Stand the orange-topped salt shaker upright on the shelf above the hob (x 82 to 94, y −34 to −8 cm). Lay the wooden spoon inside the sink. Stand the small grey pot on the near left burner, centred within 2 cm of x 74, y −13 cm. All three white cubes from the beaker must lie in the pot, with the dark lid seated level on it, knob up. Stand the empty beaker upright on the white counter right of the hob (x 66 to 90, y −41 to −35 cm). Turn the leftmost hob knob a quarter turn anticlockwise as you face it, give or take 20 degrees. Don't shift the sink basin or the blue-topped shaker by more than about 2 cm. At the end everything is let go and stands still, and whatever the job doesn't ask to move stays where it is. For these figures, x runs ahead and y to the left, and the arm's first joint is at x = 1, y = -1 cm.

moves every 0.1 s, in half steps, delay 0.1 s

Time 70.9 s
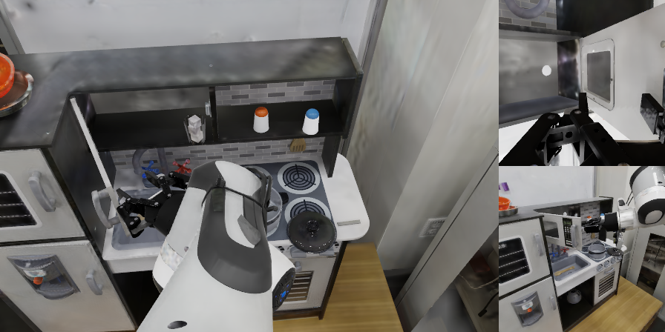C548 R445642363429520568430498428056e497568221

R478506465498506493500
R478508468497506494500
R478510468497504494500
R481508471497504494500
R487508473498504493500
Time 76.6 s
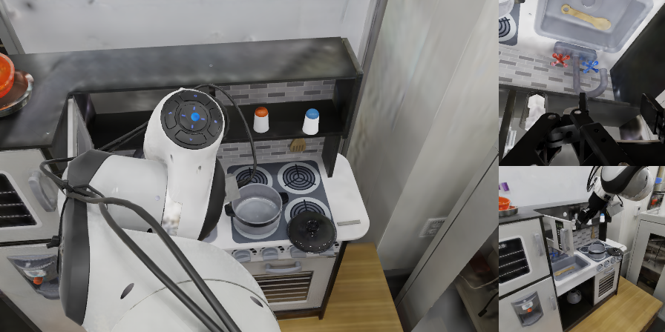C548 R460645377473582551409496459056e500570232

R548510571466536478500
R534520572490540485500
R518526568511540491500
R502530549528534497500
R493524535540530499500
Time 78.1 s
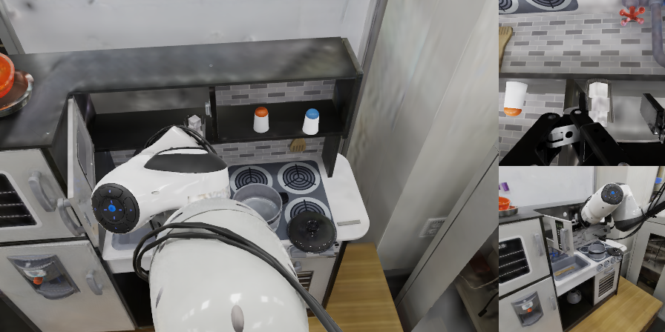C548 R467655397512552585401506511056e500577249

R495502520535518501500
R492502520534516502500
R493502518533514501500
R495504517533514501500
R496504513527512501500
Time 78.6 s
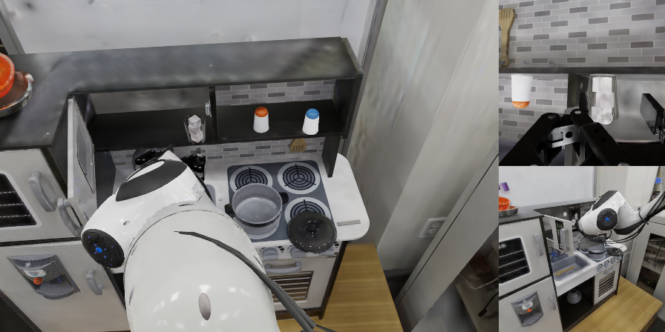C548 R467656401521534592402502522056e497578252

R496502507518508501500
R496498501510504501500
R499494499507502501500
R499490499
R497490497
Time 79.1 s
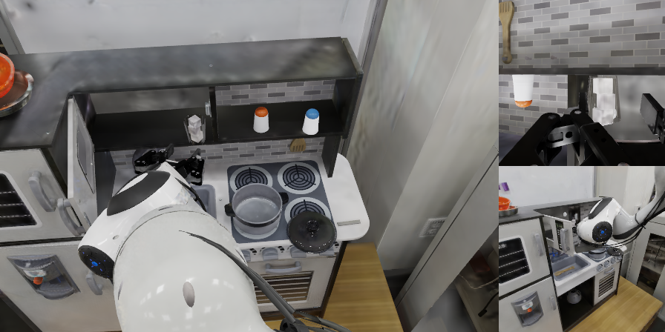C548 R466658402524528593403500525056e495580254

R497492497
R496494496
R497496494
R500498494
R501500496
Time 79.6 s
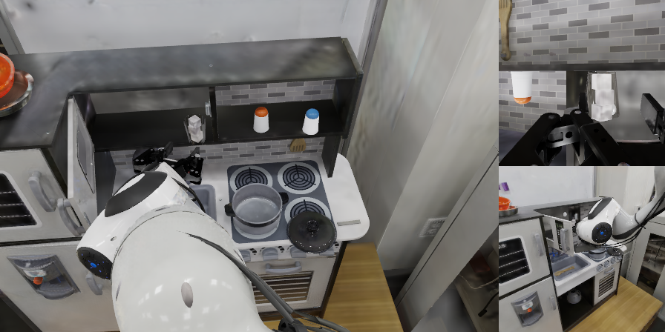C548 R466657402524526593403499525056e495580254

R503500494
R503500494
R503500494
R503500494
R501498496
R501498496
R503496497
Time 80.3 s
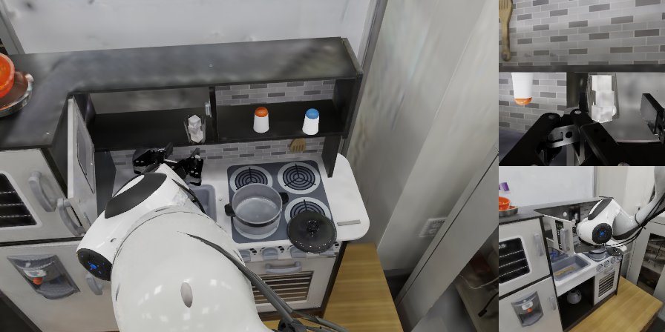C548 R466657402524526593403500525056e495580254

R501496499
R501496499
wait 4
R506504517
R510506535
R513508546
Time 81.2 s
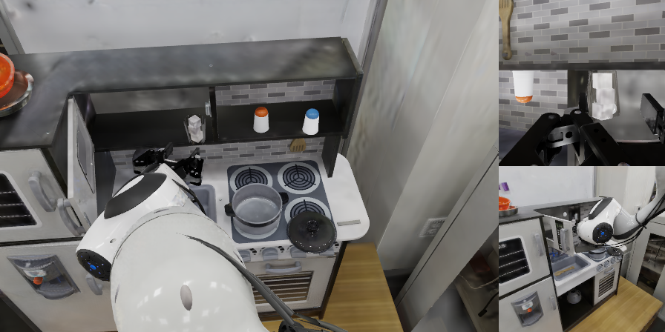C548 R466656401524526593403500525056e495580254

R514510558
R511514561
R505516561
R501518557
R499516555494496500500
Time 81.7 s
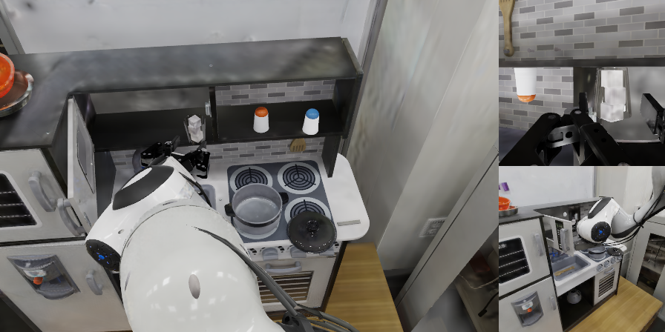C548 R470656406526524593404499527056e495581256

R498516554494494500500
R501514554496494499500
R501516551494494497500
R499516550494496497500
R498516545493496499500
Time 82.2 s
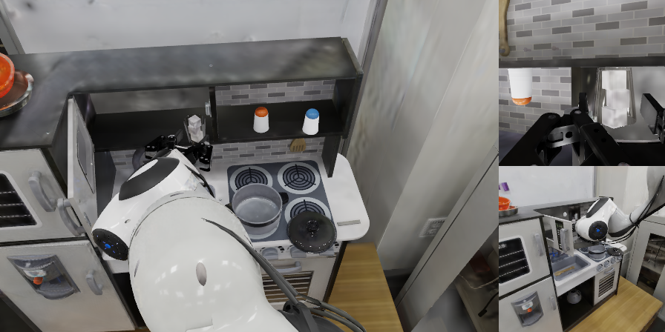C548 R471656411526524594404499527056e496584260

R498516545493496499500
R499516544493496499500
R501518542493496499500
R501518537493496499500
R498518531493496499500
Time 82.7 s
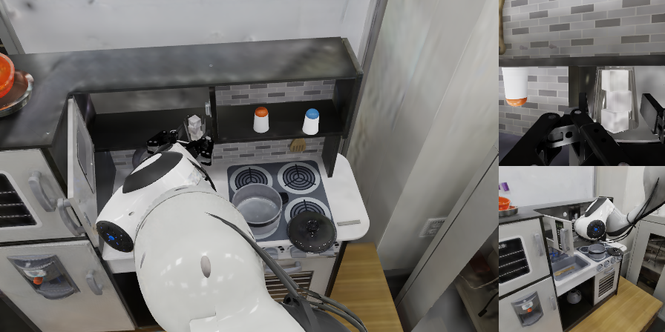C548 R471656415526524594404499527056e496585262

R496518527493496499500
R496516524494496500500
R496516524494496500460
R497516523494496500460
R499514521494496500460
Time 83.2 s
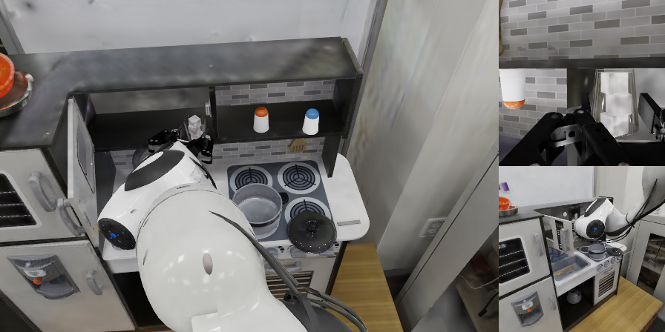C548 R471656416525524594403499526044e496587263

R499512516494498500460
R500512508497500500460
R499512501497500500460
R499512499
R499512496
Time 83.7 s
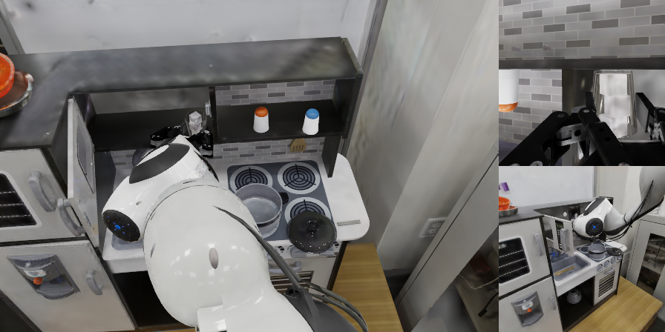C548 R471656419524525594403500525044e496588265

R498512493
R498512493
R498512493
R498512493
R498512493
R498512493
R498512493
R498512493
R498512493
R498512493
R498512493497500500514
R498512493497500500509
R498512493499500501509
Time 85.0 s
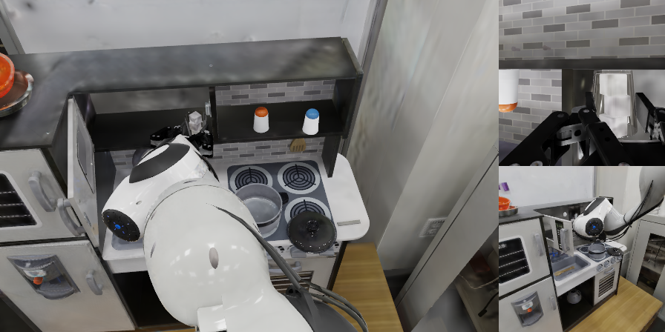C548 R471657419524526594403500524051e496588265

R501502496
R501488496
R503478497
R503476497
R501478496
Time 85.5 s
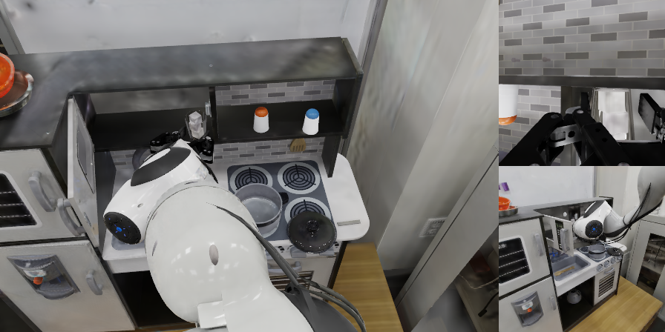C548 R471660419524528593403501524053e496589266

R501482496
R501490496
R501498496
R503502500
R503504506
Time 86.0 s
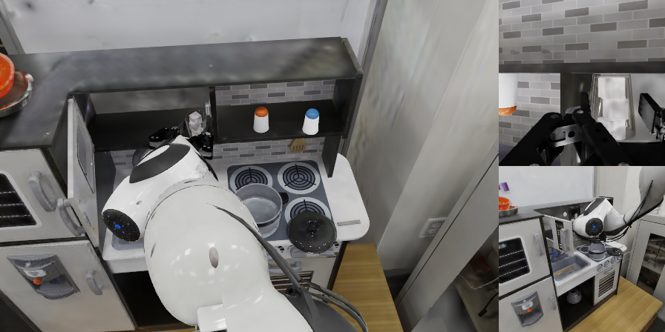C548 R471657419524526594403500525053e496588265

R504504513
R504502518
R504502518
R502504518
R500506517
R499506516
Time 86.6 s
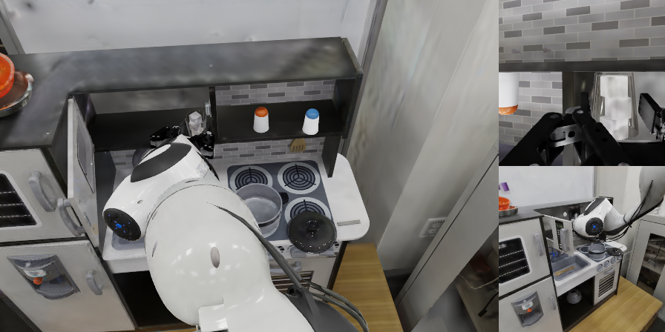C548 R471657419524526594403499525053e496588266

R499506516
R499506516
R499506516
R500506514
R502506510
R500504506
hold
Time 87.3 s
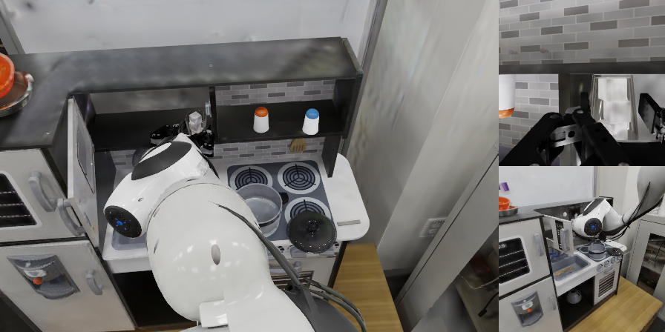C548 R471657421524526594403499525053e496590267

hold
hold
hold
hold
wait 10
R500500497499500499460
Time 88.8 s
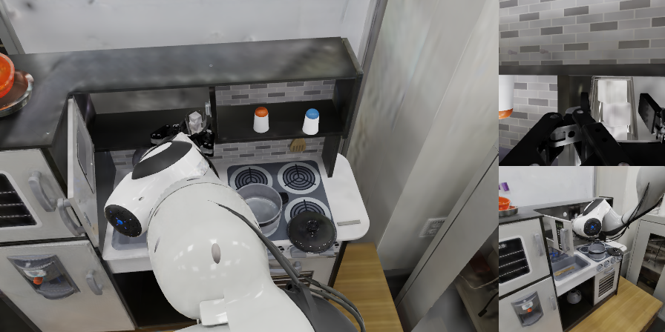C548 R471658422524526594403500525053e496590267

R500500497499500499460
R500500497500500500460
R497500497500500500460
R497500497500500500460
R497500497500500500460
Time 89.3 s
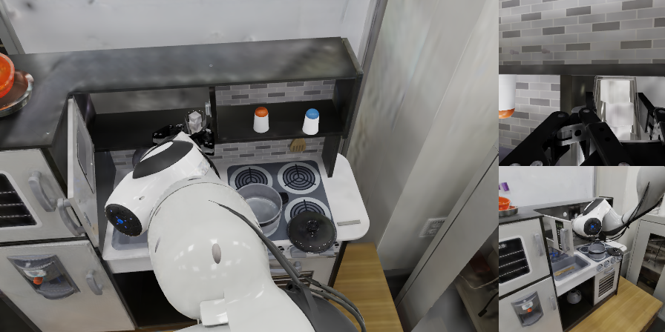C548 R471658422524526593403500525044e496590267

R497500497
R497500497
R497500497
R497500497
R497500497
R497500497
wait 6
R498490487
R495480476
R494480446
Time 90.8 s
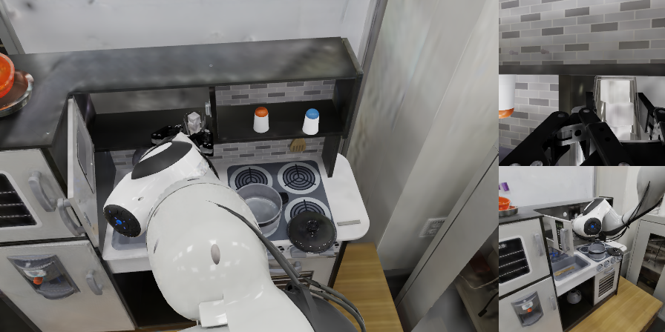C548 R471657420524527593403500525044e496588266

R492482422
R495486417
R500486405499502501490
R506486400
R508484394496504504490
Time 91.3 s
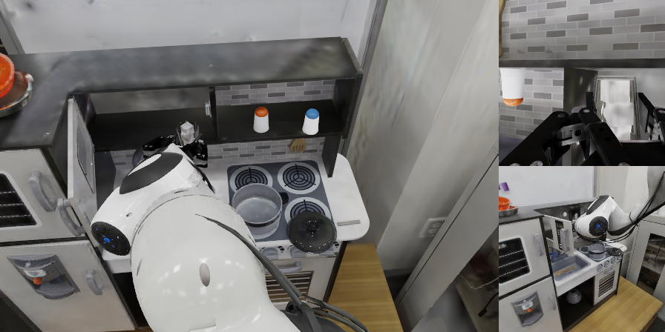C548 R468656407523529593403502523044e496582257

R509486416
R521480418486502506490
R531478419475500509490
R530480435473498507490
R540474439468496508490
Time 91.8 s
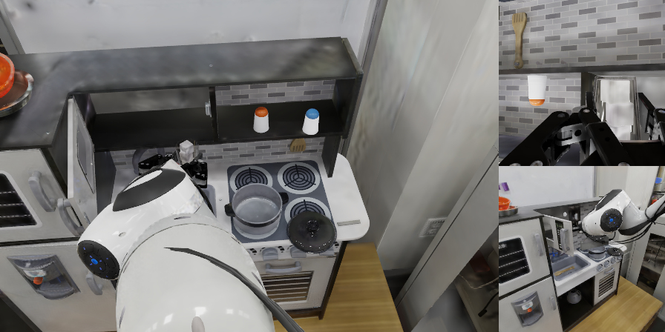C548 R470654393523538590403500524044e498575246

R546476439462496508490
R550478434455494509490
R549476436456494511490
R537478450468492508490
R536480451469490506490
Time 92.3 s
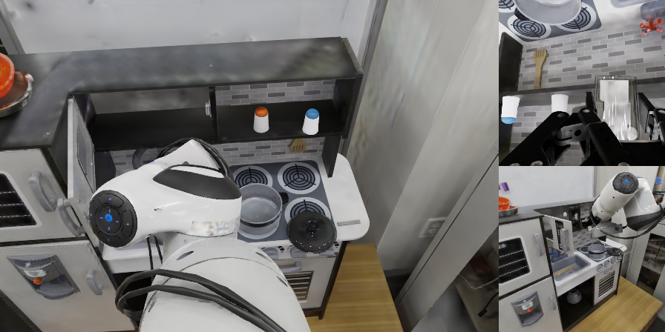C548 R477651382519562576403500524044e501570234

R526488464479492505490
R533488460470490507490
R539494471472486509490
R538496481475486509490
R545500485473480510490
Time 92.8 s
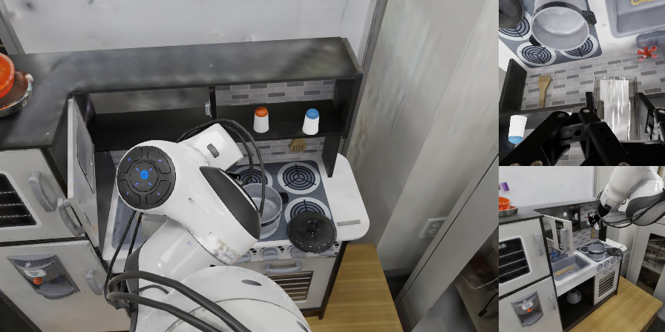C548 R484649375509577563402497517044e502568227

R538514509480472512490
R526516517487474510490
R522524538493470510490
R510524541499476507490
R508530561504470510490
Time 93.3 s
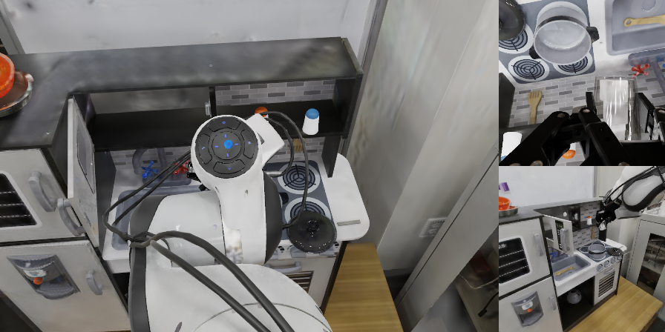C548 R490652374493582556401489503044e503569227

R504522562507478507490
R507526582510472510490
R505520575509478506490
R504514571507484504490
R511520583510478507490
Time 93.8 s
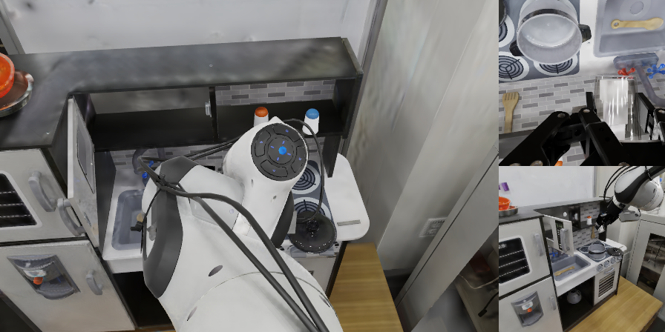C548 R491656379480580557402483489044e503570233

R515530596512470514490
R517528589510472513490
R520540597510472515490
R517550600510472518490
R510550596510472521490
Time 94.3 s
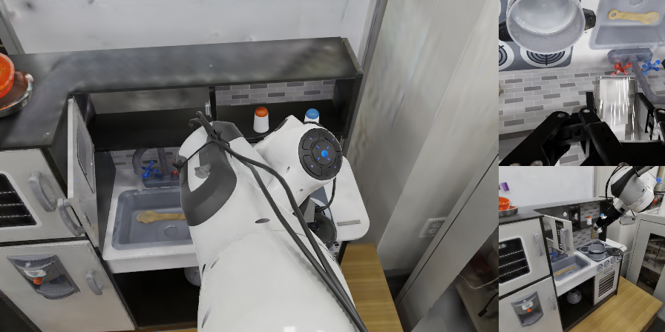C548 R494663389464574557407476472044e505574245

R511564589507482524490
R511576580506490525490
R508574569505496524490
R505582558502504524490
R503580548499508524490
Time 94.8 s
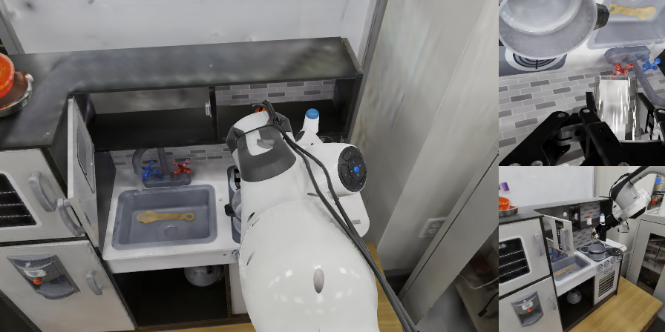C548 R497674396452568556412466467044e509581256

R502574541499510524490
R503552537500508517490
R505544535500508514490
R506536534502508513490
R506534534502508513490
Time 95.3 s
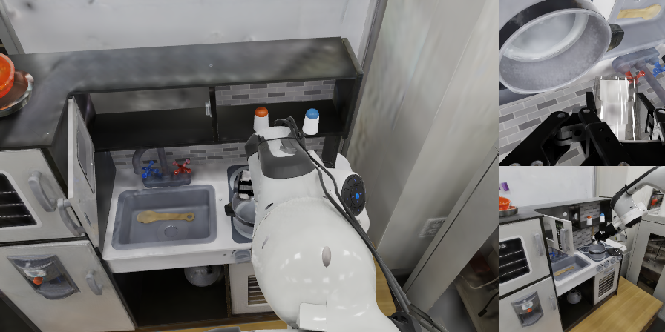C548 R497686398449563558415456473044e512586263

R508534532500506511490
R509532531502506510490
R509528531503506508490
R507526530503504508490
R507526530502504507490
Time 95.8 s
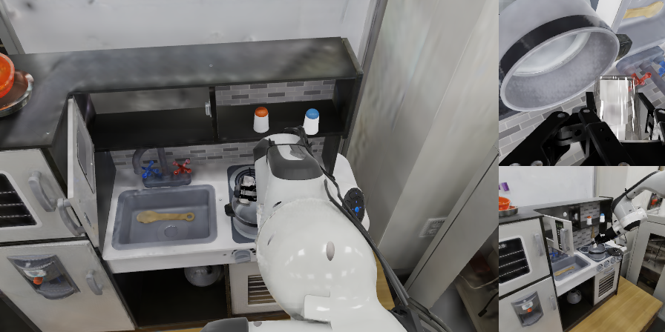C548 R497691399448561559416451476044e513588266

R507524530502504507490
R506520531502504507490
R505514530503502506490
R506510528
R506506528
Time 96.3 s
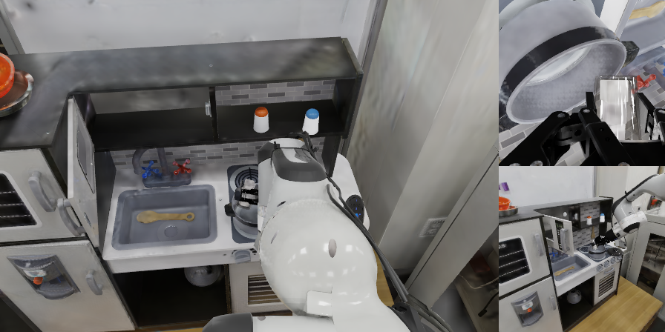C548 R497694399447560560417449478044e514590267

R506504528
R506504528
R505506524
R503508517
R502506510
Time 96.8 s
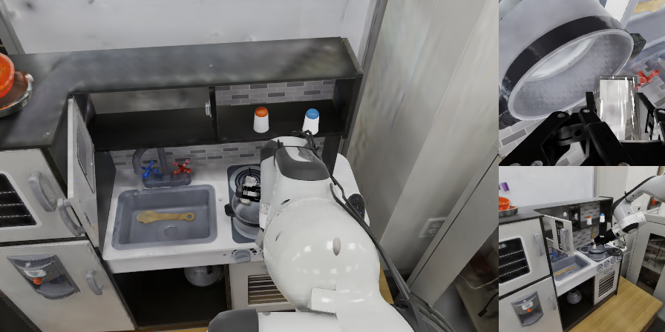C548 R498694402447559561417448478044e515591268

hold
hold
R497496494
R497496494
R498496493
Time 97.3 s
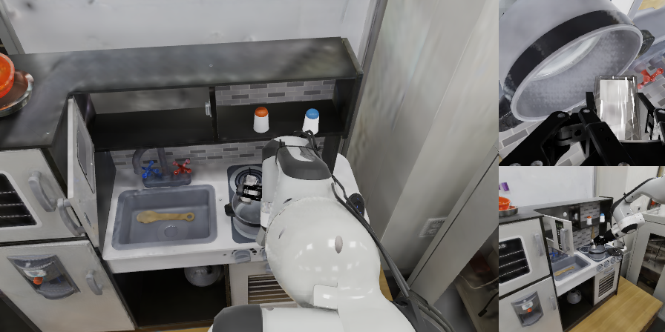C548 R498695403446558561418448477044e515593270

R498496493
R500496494
R500496494
R501496493
R501498493
R501498493
R501498493
R501500493
R500500492
R501502493
R500502494
hold
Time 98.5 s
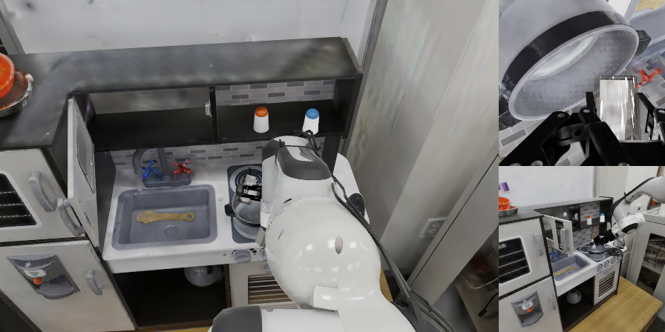C548 R498695403446558561418448477044e515592269

hold
hold
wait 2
R500500503482520519490
R500500503465538539490
R499500501451554556490
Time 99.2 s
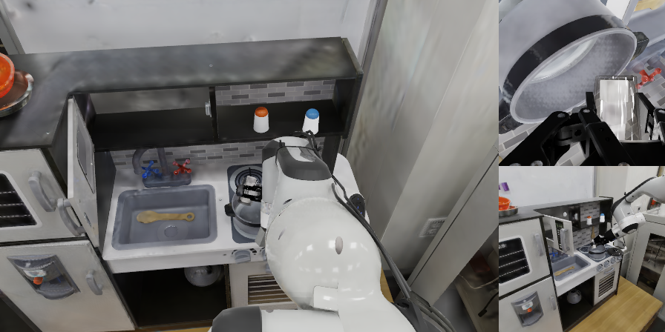C548 R498695402446559561419444483044e515592269

R499500501444562563490
R497500503440566567490
R496500501439566569490
R494500503446560562490
R494500503450554554490
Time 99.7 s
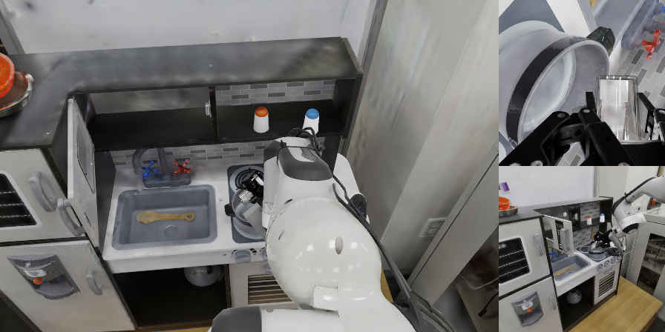C548 R499695402446558561453419536044e515592269

R494500503454550550490
R494498503457548547490
R494498503457546547490
R494500503457546547490
R494500503457546547490
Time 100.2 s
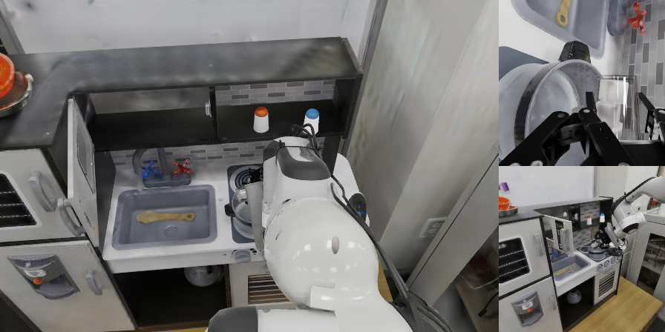C548 R499695402447559561488423563044e514592269

R494500503458546546490
R494500503458546546490
R494500503458546546490
R494500503458546546490
R493502502458546549490
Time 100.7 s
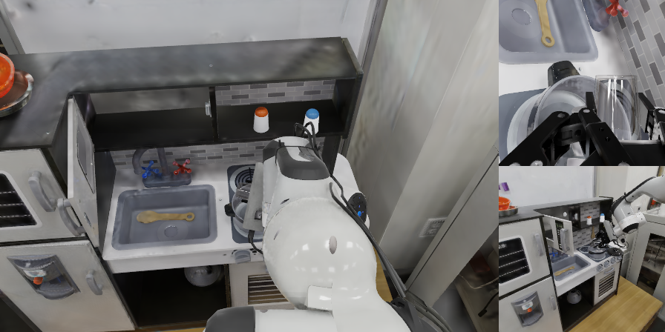C548 R499695402447559561530446579044e514592269

R493502502469534534490
R493502502481522523490
R494502503489512511490
R493502502493508507490
R493502502494506506490
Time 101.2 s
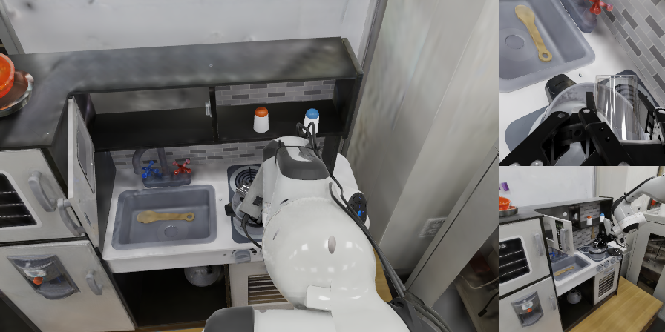C548 R499695402447559561546460579044e514592269

R492502503496506504490
R494500503497504503490
R497500503
R500500503
hold
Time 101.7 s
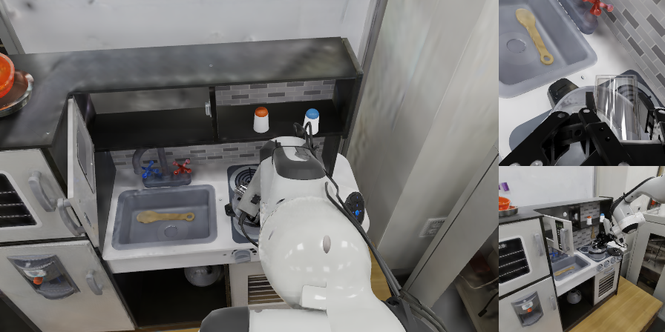C548 R498695402447559560548463579044e513592269

R501500504
hold
hold
hold
R500482503510490490490
R500464503517482480490
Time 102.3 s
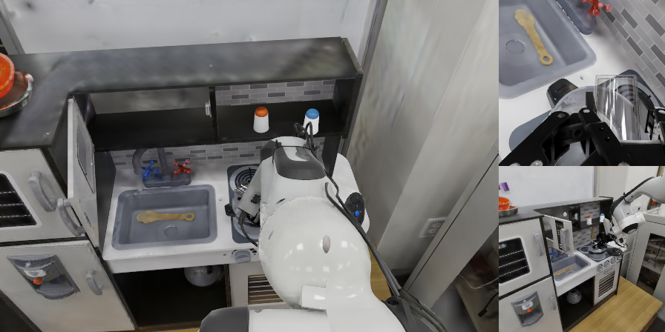C548 R498695402447559561548462579044e513592269

R501466501540456453490
R503476500560434430490
R503492497574418413490
R503504494579410404490
R503508494582406401490
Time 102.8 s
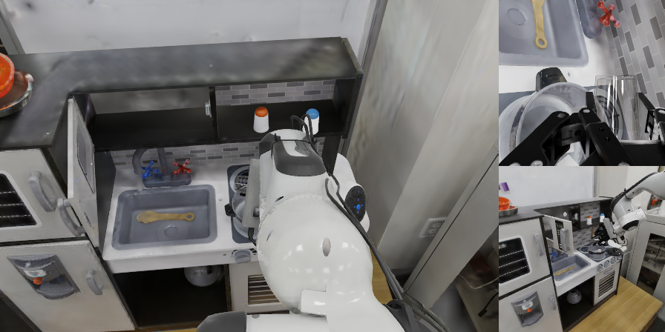C548 R497689403447558562508431572044e512590268

R503508494582408401490
R503508494561430426490
R503508494561428426490
R503508494567422420490
R524502495561438428490
